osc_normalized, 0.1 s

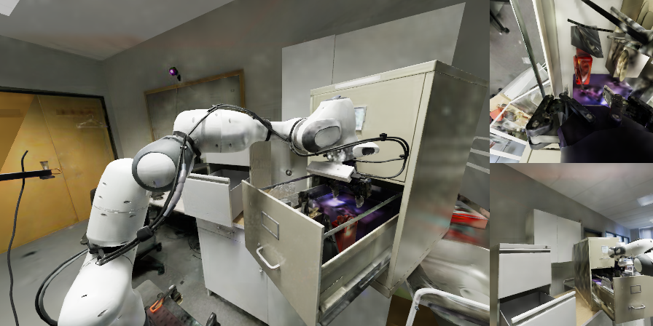R 539 -501 363, 23 -17 -96, 49 87 -3, 76. Camera -84 -493 639, 81 53 -24, 54 -84 -5

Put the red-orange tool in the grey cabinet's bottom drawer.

[0.002, -0.001, -0.002, 0.000, 0.000, 0.000, -0.74]
